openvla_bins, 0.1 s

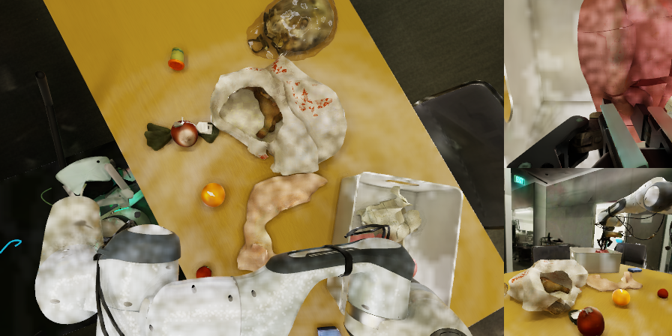R 370 282 705, 29 7 96, 13 -99 3, 22. Camera 886, 1 -7 -100

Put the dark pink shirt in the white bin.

128 129 137 128 126 128 0
